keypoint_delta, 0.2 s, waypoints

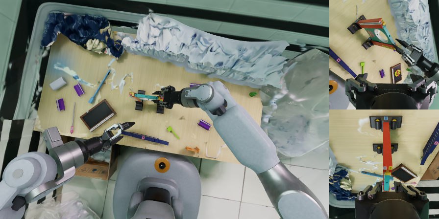R -58 739 102, -71 70 10, -15 -1 -99, 27. L -137 612 -36, 59 76 29, 56 -64 53, 102. Camera 987, -1 100 6, 100 1 0

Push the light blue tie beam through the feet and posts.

R504491500500500507499501498 L500500500503497503498503498
